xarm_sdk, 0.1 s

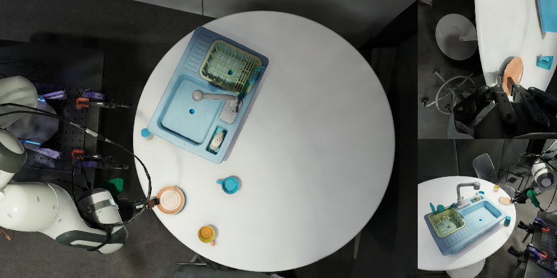R 414 -246 26, 66 19 -73, 70 20 68, 14. Camera 591 -130 1516, 0 7 -100, 100 7 0
arm.set_servo_cartesian([413.7, -246.1, 25.6, 136.8, -0.3, 105.8])
arm.set_gripper_position(142)

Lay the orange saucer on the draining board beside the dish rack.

arm.set_servo_cartesian([415.9, -248.3, 21.8, 138.4, -0.2, 105.8])
arm.set_gripper_position(141)
